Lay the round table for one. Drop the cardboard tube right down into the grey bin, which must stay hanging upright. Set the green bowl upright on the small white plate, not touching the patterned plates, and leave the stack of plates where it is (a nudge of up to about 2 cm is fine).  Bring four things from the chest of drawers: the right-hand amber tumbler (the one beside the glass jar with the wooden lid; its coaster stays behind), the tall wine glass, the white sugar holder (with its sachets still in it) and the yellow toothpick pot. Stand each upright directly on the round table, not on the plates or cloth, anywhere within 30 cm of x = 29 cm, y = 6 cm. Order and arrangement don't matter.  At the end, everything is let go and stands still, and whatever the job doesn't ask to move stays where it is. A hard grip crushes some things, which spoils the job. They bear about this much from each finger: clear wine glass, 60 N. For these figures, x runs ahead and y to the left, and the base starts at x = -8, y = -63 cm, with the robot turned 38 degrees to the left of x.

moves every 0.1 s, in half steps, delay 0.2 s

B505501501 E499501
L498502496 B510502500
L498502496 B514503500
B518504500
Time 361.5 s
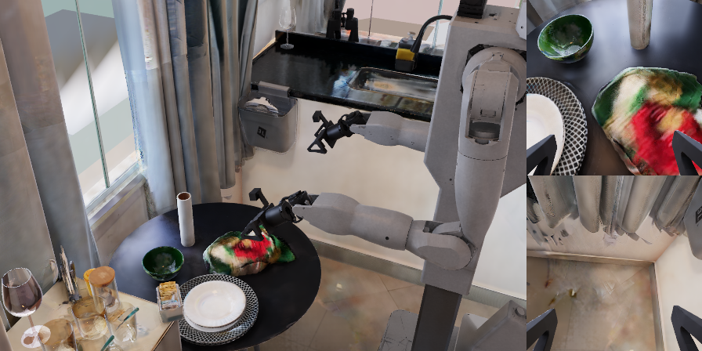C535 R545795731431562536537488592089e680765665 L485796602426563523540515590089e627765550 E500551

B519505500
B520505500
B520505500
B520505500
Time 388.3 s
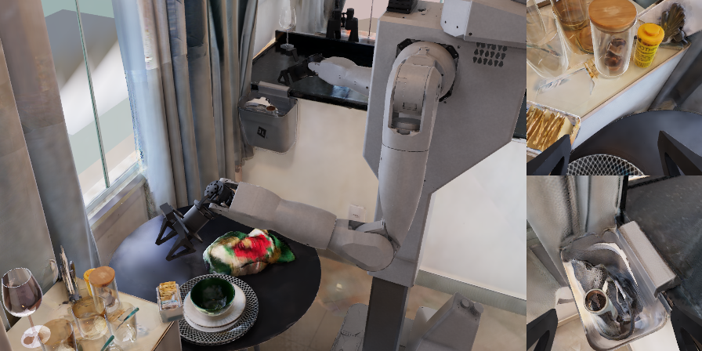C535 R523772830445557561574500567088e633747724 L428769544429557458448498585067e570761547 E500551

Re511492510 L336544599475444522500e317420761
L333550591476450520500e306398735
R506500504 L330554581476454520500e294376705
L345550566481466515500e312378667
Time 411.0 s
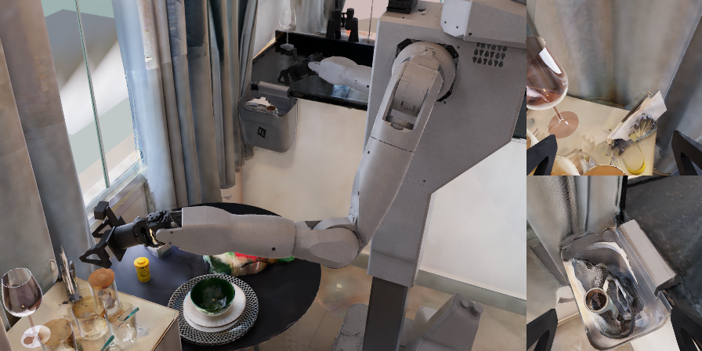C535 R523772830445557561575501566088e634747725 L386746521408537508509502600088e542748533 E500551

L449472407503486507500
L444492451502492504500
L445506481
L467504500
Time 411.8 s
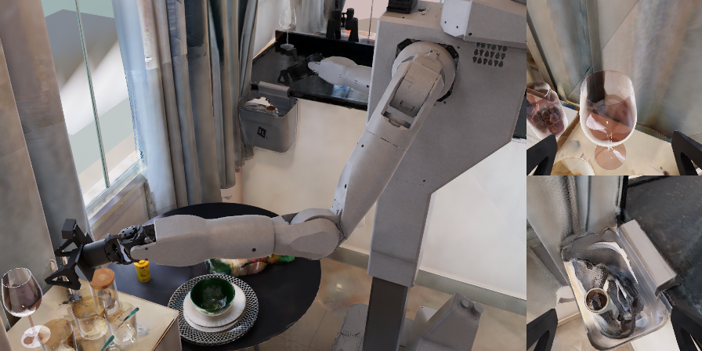C535 R522772830445557561575501566088e633747725 L373741500405532497497500600088e528738530 E500551

L478504490
L458512484501502502500
L443514482
L440506483
L447504489
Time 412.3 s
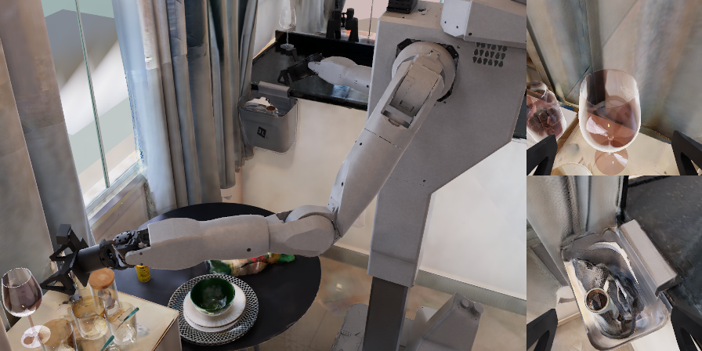C535 R522772830445557561575501566088e633747725 L369744498405532498497500600088e524735531 E500551

L457504493
L465506496
L466510498
L469508499
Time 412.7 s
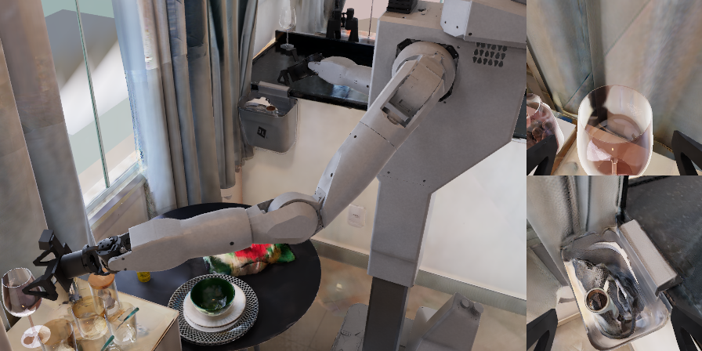C535 R522772830445557561575501566088e633747725 L359747497405531497497500600088e514726533 E500551

L469504499
L472500497
L474500496
L477500497
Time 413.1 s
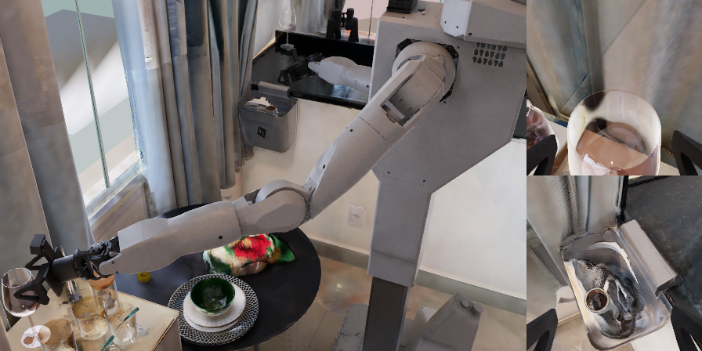C535 R522772830445557561575501566088e633747725 L354750497405531498497500600088e507718535 E500551

L477500497
L486496498501500502495
L492490497501500502495
L497492497501500502492
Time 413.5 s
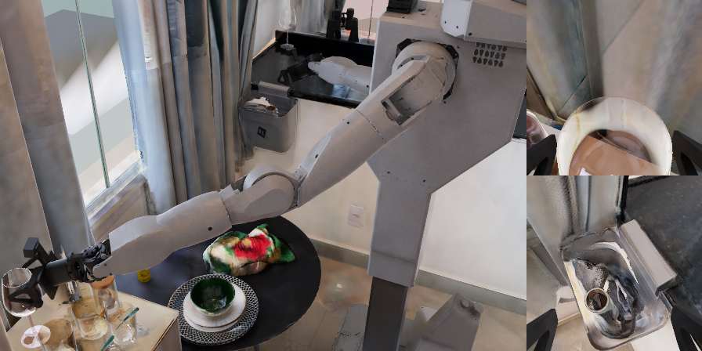C535 R522772830445557561575501566088e633747725 L350752497405532498497500600088e500709537 E500551

L499496498500500500492
L500498500500500500492
L500498500500500500492
L500500500500500500492
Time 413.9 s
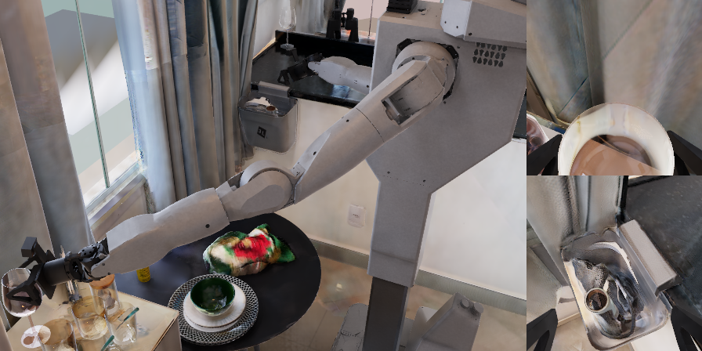C535 R522772830445557561575501566088e633747725 L349751496405531498497500600077e499706537 E500551

L500500500500500500495
L500500500500500500495
L500480500500500500506
L500462500
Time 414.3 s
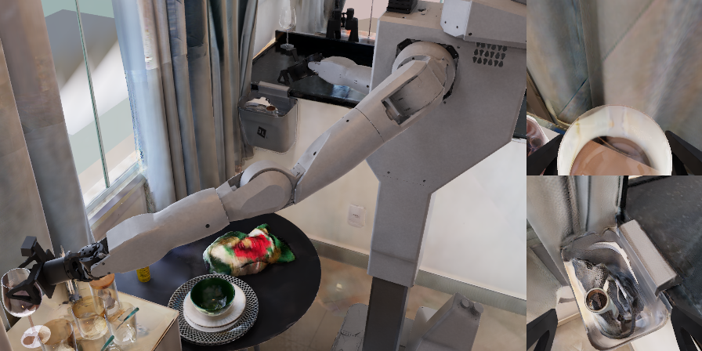C535 R522772830445557561575501566088e633747725 L349751496405531498497500600076e499707537 E500551

L498426501
L497402499
L497378497
L498372495
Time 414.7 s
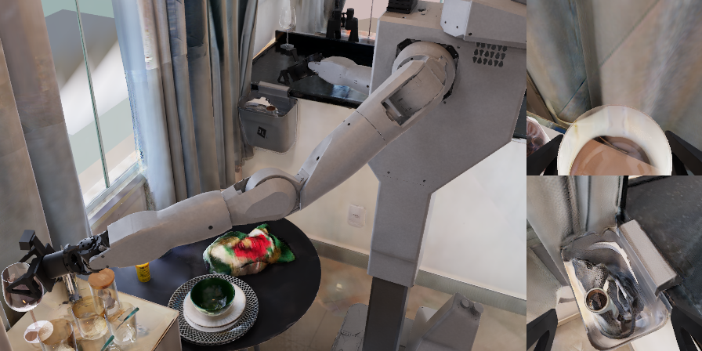C535 R522772830445557561575501566088e633747725 L350745497406534498498500600076e502711535 E500551

L499376492
L498380490
L499398492
L498410495
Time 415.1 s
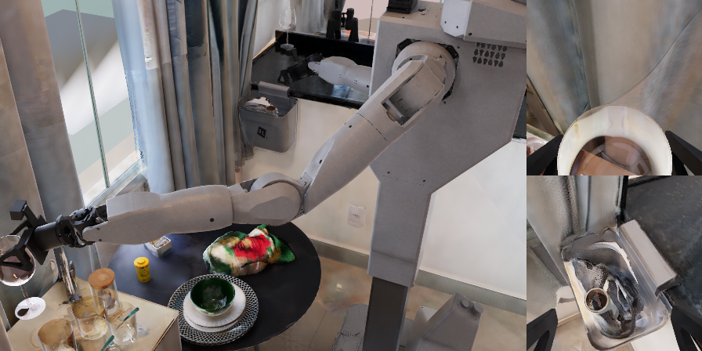C535 R522772830445557561575501566088e633747725 L350724498406533499499500600076e504713533 E500551

L498444496
L498470496
L498488496
L499492498
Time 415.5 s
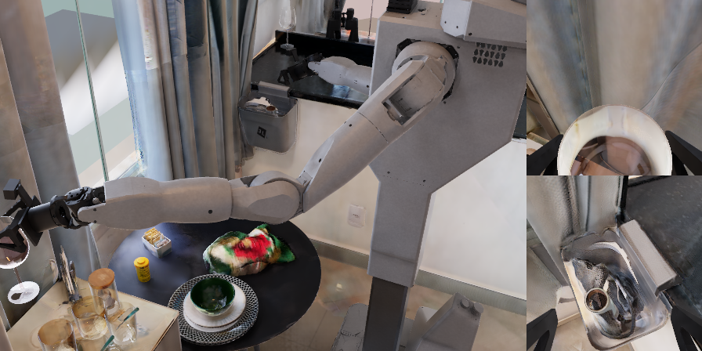C535 R522772830445557561575501566088e633747725 L349712497405532498498500600076e503711532 E500551

L499492498
L499490498
L499490498
L499492498
L499494498
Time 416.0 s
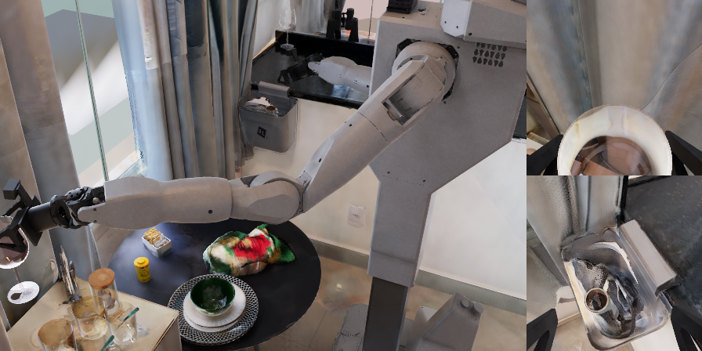C535 R522772830445557561575501566088e633747725 L349711497405532498498500600076e503711532 E500551

L499496498
hold
hold
hold
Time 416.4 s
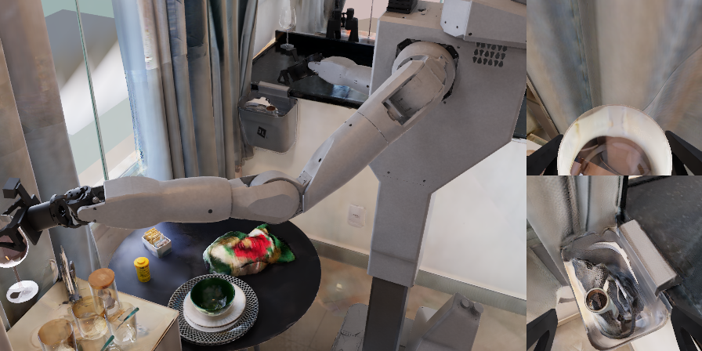C535 R522772830445557561575501566088e633747725 L349711497405532498498500600076e503711532 E500551

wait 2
L511494524500502500500
L523488546500506500500
L538484584500512500500
L550496609499514498500
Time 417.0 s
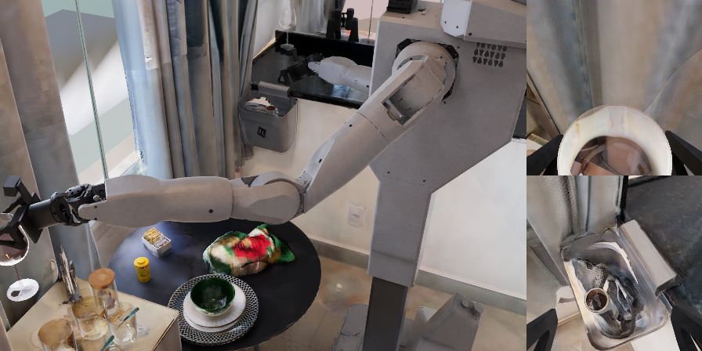C535 R522772830445557561575501566088e633747725 L350708498405531498498500600076e504712532 E500551

L559508629499516498500
L562512637501516497500
L564520636501516497500
L564522631499516498500
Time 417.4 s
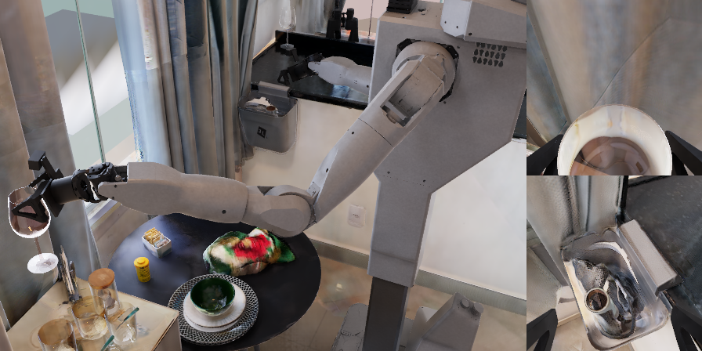C535 R522772830445557561575501566088e633747725 L360704518405531506507500600076e512724534 E500551

L563530629499516498500
L564538627499514498500
L564546627499512498500
L563552629501514497500
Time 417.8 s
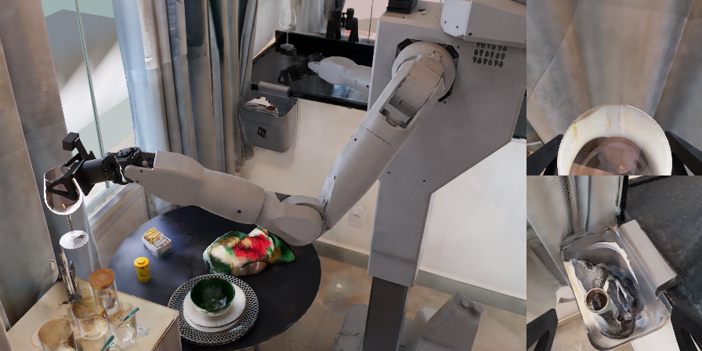C535 R522772830445557561575501566088e633747725 L372706542406531516517500599076e521736541 E500551

L562564632501514497500e558550531
L561568624501512497500e559546528
L563572619499512498500
L561576611499510498500
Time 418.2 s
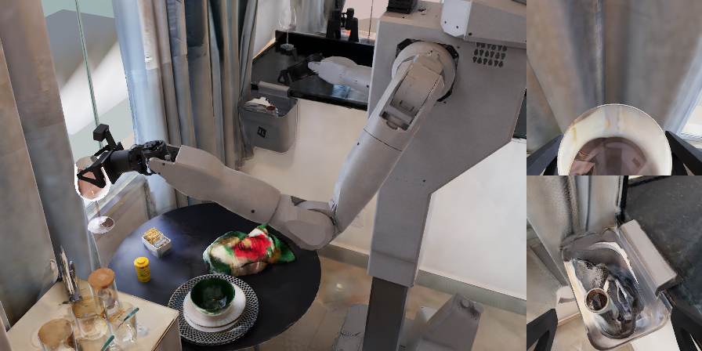C535 R522772830445557561575501566088e633747725 L384714566408531524525500597076e531745547 E500551

L559580611499510498500
L558584614501510497500
L558588612501510497500
L558588608501510497500
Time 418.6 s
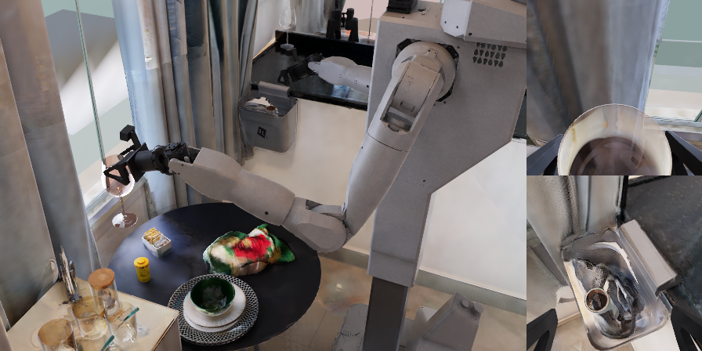C535 R522772830445557561575501566088e633747725 L394726587409531529531500595076e542753553 E500551

L558588608499510498500
L557586606499508498500
L557584606499508498500
L558588608501510497500e549516530
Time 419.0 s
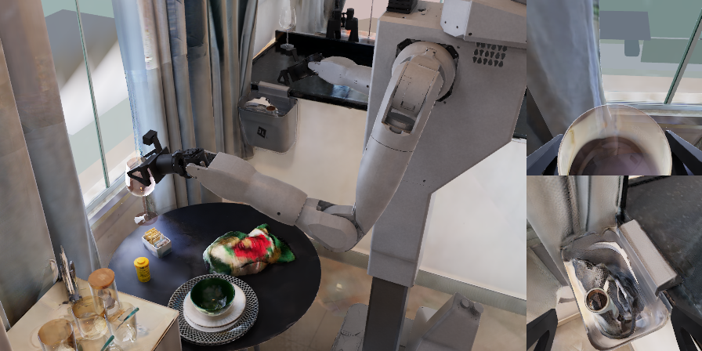C535 R522772830445557561575501566088e633747725 L404741608412531535537500593076e552758561 E500551

L560590607501510497500
L558590603500508496500
L557588601498508496500
L557586606499510498500
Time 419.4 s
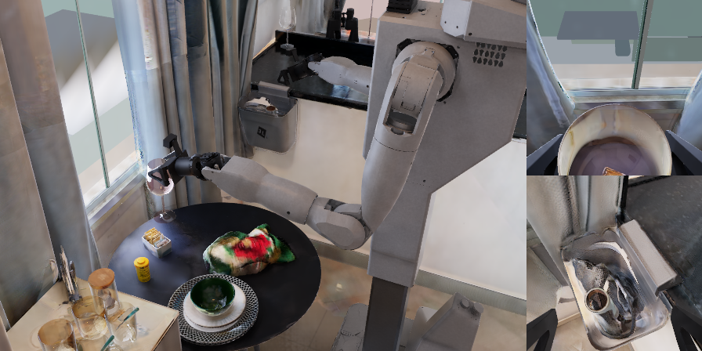C535 R522772830445557561575501566088e633747725 L415756628414531541543500590076e561761567 E500551

L555588602499510498500
L550592591501508497500
L536594560
L523594536
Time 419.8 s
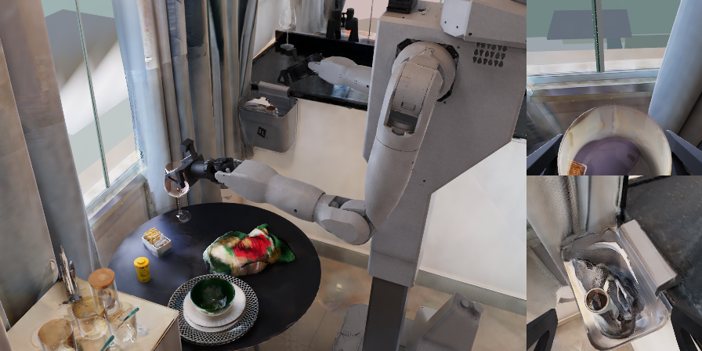C535 R522772830445557561575501566088e633747725 L424772647416531545548500588076e566762573 E500551

L514580516
L506562504
L503542503
L504534505
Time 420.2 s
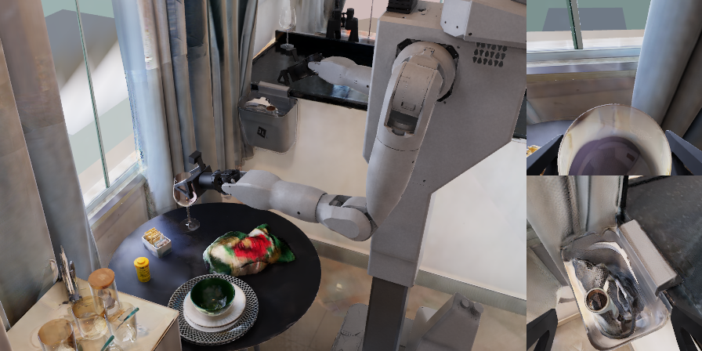C535 R522772830445557561575501566088e633747725 L428788654417531547549499587076e569763577 E500551

L502518505497502499514
L503506507498502501514e495500494
L505506506499502498511
L506510504
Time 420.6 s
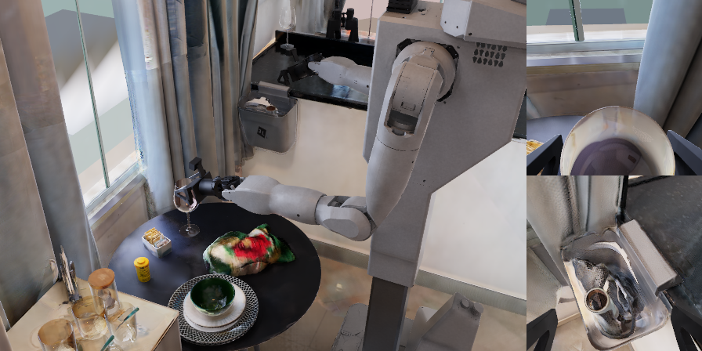C535 R522772830445557561575501566088e633747725 L428792654417531547549500587083e568762577 E500551

L507512501
L508512503
L508510503
L504506500
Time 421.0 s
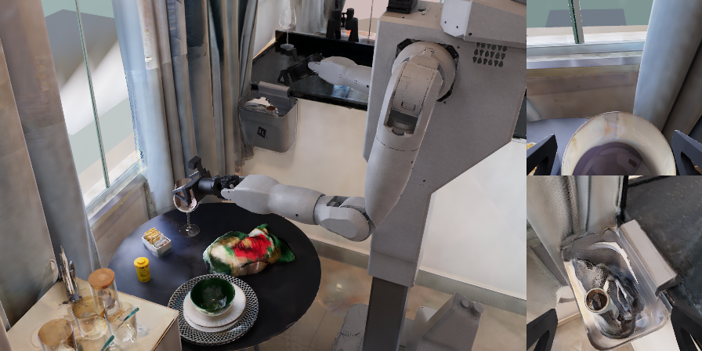C535 R522772830445557561575501566088e633747725 L427791654417531547549500587088e568762576 E500551

L503504501
L503504501
L503504501
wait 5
L517484490
L537470479
L555456466
L561458455
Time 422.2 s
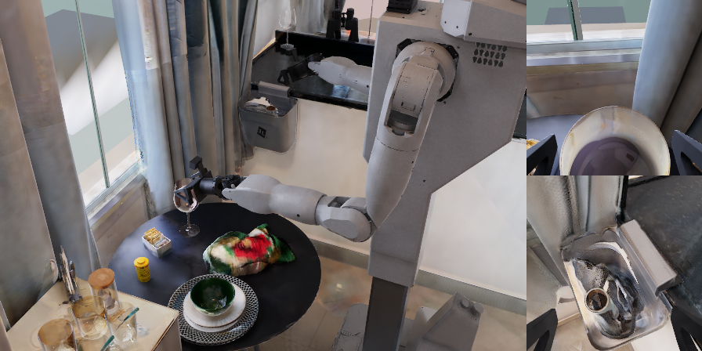C535 R522772830445557561575501566088e633747725 L431789653418531547550499587088e571763574 E500551

L539458425498494495500
L514460395498488490500
L480460369496482486495
L464460363496482486495
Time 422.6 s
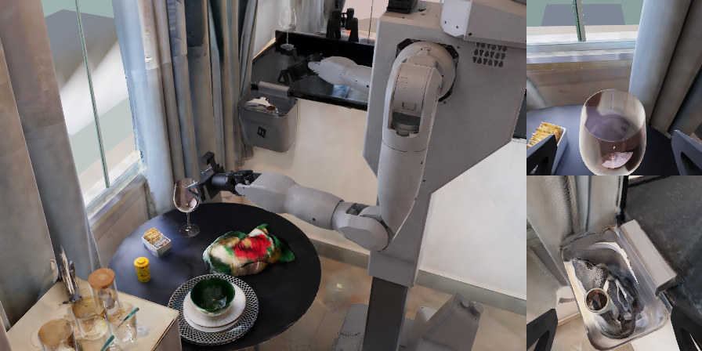C535 R522772830445557561575501566088e633747725 L440782645418534546549498587088e579765567 E500551

L459464367496484486492
L460464369498484486492
L462466368497484484492
L463466370497484484493
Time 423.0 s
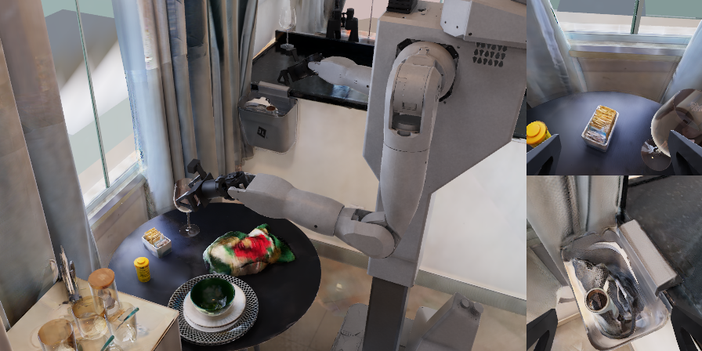C535 R522772830445557561575501566088e633747725 L433776618417544535537496593080e579764560 E500551

L461464371495484485492
L456458370496484486493
L456458370498484486492
L456460369498484486494e444480449
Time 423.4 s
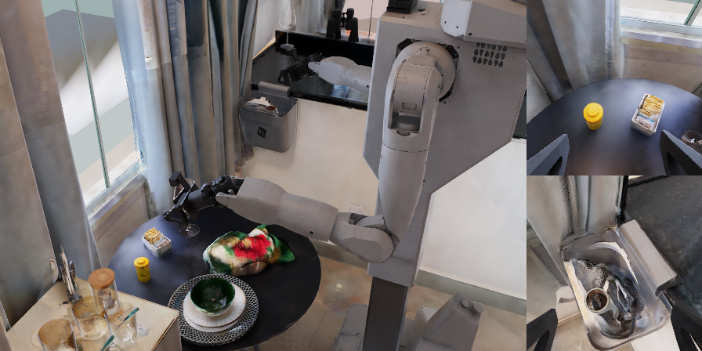C535 R522772830445557561575501566088e633747725 L427772591421556524525494597069e574763554 E500551

L456464369497484484492e436462393
L454468360493484485494
L454466345492482482492e429416319
L450470323492480477494e425396310
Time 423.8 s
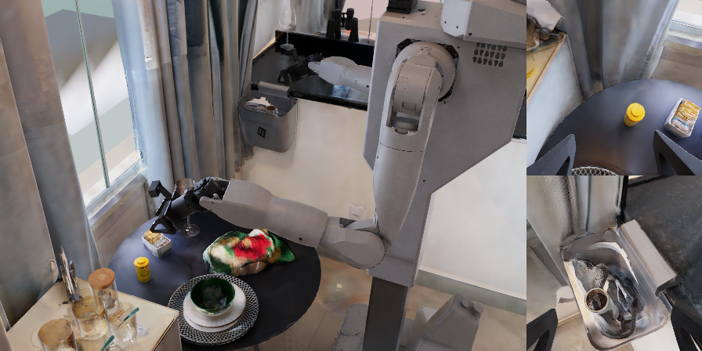C535 R522772830445557561575501566088e633747725 L419765569424563516515492599058e564759543 E500551

L445468297490476474492e419374304
L439464273489474472494e413354300
L435462255490472469492e410338306
L428460236490468467494e407324316
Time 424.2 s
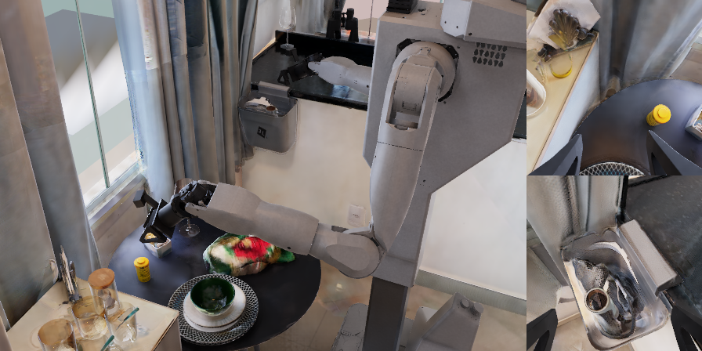C535 R522772830445557561575501566088e633747725 L415763553428569511508493599048e557750525 E500551

L424464218489466466492e403314331
L420462204489462466494e396304345
L416472209490462467493e394310373
L410482216491464471500e389320401
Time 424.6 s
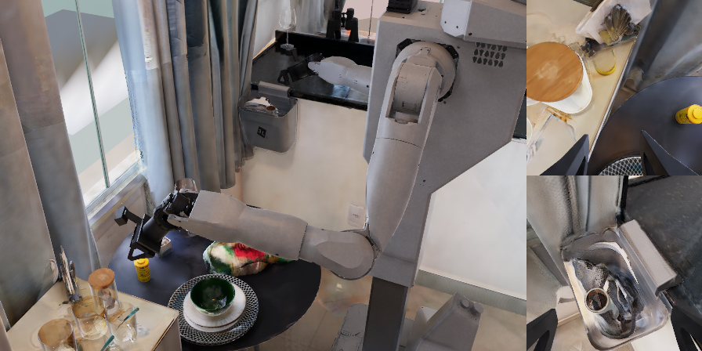C535 R522772830445557561575501566088e633747725 L410764534436577505501495600038e549738509 E500551

L415496255492468477500e398344430
L422508296493472485500e409374456
L441496347494478492500e435408473
L461482395495486498500e459442483
